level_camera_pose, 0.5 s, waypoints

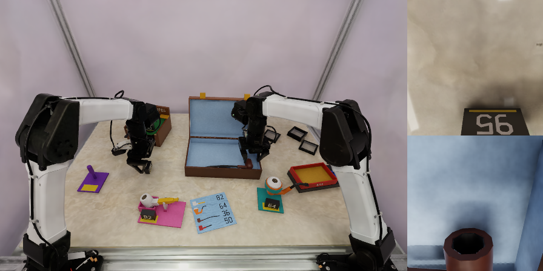R 188 562 521, 5 100 -4, 100 -5 4, 46. L -222 580 517, -1 100 -4, 6 4 100, 75. Camera 638, 1 65 76, 100 -1 0
R547641380505600496600495504046 L445645379499600496506504600075

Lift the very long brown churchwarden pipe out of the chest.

R547648382504600498600496504046 L445655381500600498506502600077
